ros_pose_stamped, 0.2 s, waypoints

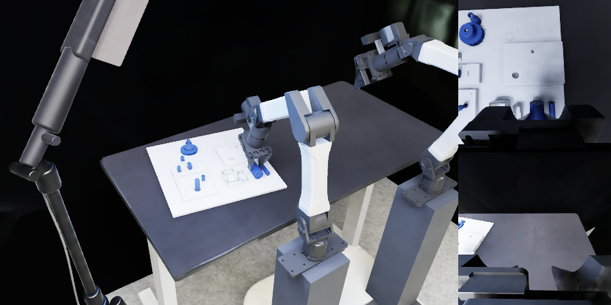R 339 -251 235, 77 0 -64, 1 -100 0, 74. L 361 191 40, 39 -8 -92, -20 -98 0, 29. Camera -520 848 886, 69 -43 -58, -53 -85 0
right_pose: {position: {x: 0.3393, y: -0.2506, z: 0.2346}, orientation: {x: 0.906, y: 0.005, z: 0.422, w: 0.000}}
right_gripper: {position: 0.0740}
left_pose: {position: {x: 0.3609, y: 0.1907, z: 0.0397}, orientation: {x: 0.974, y: -0.096, z: 0.205, w: 0.021}}
left_gripper: {position: 0.0286}

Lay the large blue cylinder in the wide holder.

right_pose: {position: {x: 0.3393, y: -0.2506, z: 0.2345}, orientation: {x: 0.907, y: 0.005, z: 0.422, w: 0.000}}
left_pose: {position: {x: 0.3601, y: 0.1912, z: 0.0424}, orientation: {x: 0.974, y: -0.096, z: 0.205, w: 0.022}}
left_gripper: {position: 0.0000}
